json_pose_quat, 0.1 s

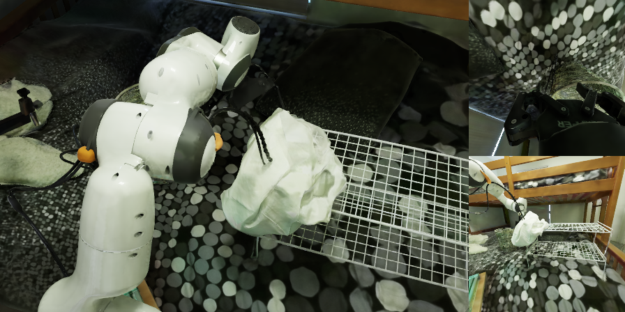R 526 -490 295, 31 8 -95, -24 97 0, 88. Camera -340 -49 1144, 58 -34 -74, -50 -87 0
{"arm": {"position": [0.526, -0.490, 0.295], "rotation": [0.160, -0.119, 0.980, 0.022], "gripper": 0.088}}

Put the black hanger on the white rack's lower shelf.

{"arm": {"position": [0.532, -0.505, 0.298], "rotation": [0.155, -0.135, 0.978, 0.024]}}
